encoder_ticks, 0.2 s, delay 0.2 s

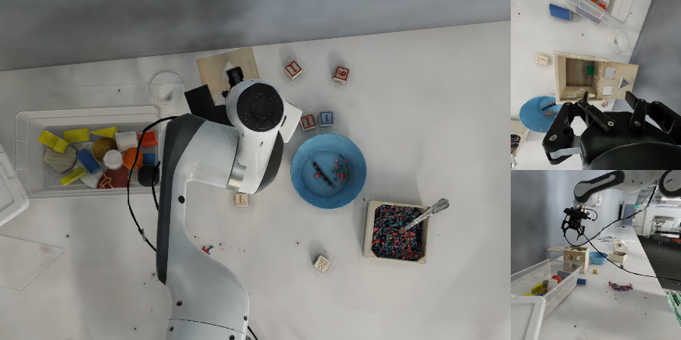R joints 0 25 -15 -85 15 120 56, 725 -127 203, 21 7 -98, 94 26 22, 84. Camera 513 -136 1301, 7 0 -100, -9 -100 0
2047,2335,1879,1084,2223,3410,2683,84

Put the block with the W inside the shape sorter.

2040,2205,1863,904,2183,3431,2590,79
